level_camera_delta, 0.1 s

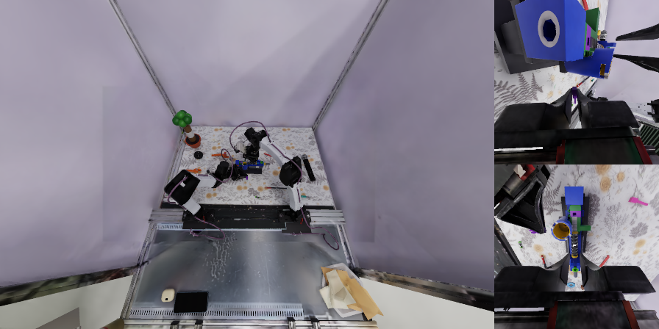R 35 835 518, -34 94 0, 4 1 100, 24. L -13 901 436, 77 46 44, 49 -87 6, 9. Camera 972, 0 87 50, 100 0 0

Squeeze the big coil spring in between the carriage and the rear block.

R500500500500500500498 L470514493496498522491
